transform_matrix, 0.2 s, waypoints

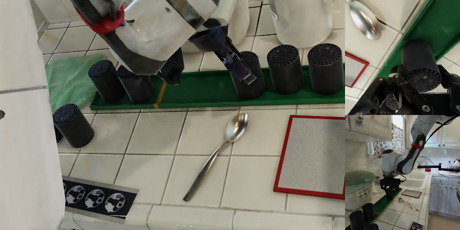R 666 39 66, 18 -28 -94, 85 52 1, 60. Camera 0 -202 708, 60 39 -70, 24 -92 -31
matrix: -0.490 0.853 0.180 0.666 0.806 0.521 -0.281 0.039 -0.333 0.007 -0.943 0.066; gripper: 0.060

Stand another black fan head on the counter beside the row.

matrix: -0.482 0.858 0.178 0.668 0.806 0.514 -0.294 0.038 -0.344 0.002 -0.939 0.069; gripper: 0.020
